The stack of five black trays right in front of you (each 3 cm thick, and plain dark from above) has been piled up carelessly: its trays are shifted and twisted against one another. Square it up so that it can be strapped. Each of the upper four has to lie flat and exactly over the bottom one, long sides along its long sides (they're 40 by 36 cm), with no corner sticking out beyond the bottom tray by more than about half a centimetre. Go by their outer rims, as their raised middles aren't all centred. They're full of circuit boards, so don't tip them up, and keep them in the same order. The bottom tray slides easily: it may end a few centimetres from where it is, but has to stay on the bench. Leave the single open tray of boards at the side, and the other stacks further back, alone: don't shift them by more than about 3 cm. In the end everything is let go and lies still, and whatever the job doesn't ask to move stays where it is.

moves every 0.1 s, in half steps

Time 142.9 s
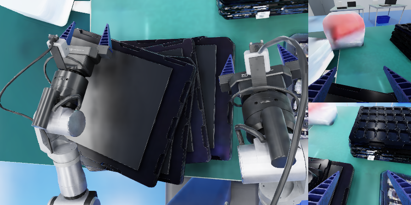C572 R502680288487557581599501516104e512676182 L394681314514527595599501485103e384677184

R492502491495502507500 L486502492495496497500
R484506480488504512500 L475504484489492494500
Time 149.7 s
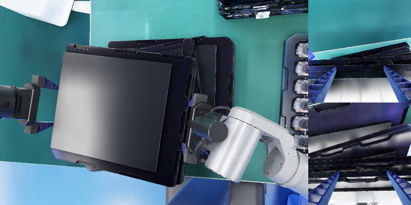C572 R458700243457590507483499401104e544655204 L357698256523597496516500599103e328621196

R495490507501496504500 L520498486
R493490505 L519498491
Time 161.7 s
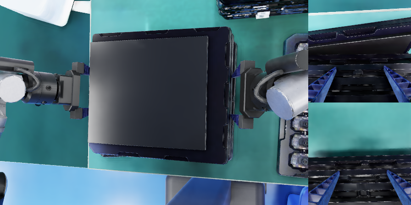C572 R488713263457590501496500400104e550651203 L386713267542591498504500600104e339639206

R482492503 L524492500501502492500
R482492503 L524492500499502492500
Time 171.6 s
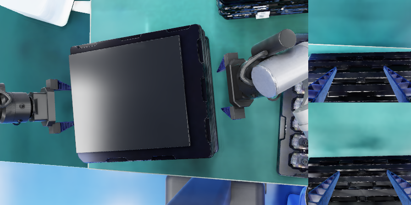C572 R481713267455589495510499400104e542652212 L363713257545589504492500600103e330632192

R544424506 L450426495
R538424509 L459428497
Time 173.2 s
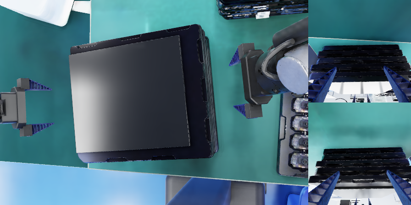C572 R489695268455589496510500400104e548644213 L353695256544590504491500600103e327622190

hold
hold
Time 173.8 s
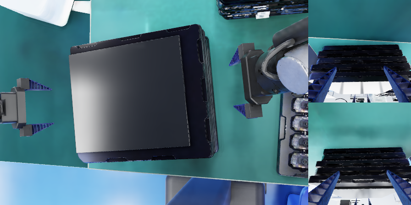C572 R489695268455589496510500400104e548644213 L353695256544590504491500600103e327622190

done
